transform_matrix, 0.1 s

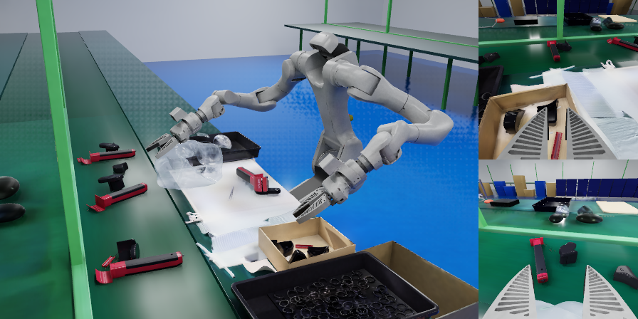R 641 -261 128, 86 17 -48, 18 -98 -2, 96. L 329 466 118, 75 -16 -64, -20 -98 1, 31. Camera 982 1678 803, -33 -88 -34, -94 35 0
right matrix: 0.475 0.180 0.862 0.641 0.070 -0.983 0.167 -0.261 0.877 -0.019 -0.479 0.128; gripper: 0.096
left matrix: 0.624 -0.204 0.754 0.329 -0.126 -0.979 -0.161 0.466 0.771 0.005 -0.637 0.118; gripper: 0.031

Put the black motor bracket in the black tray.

right matrix: 0.492 0.163 0.855 0.679 0.068 -0.987 0.148 -0.267 0.868 -0.015 -0.496 0.125; gripper: 0.098
left matrix: 0.613 -0.179 0.769 0.331 -0.104 -0.984 -0.146 0.463 0.783 0.010 -0.622 0.128; gripper: 0.033
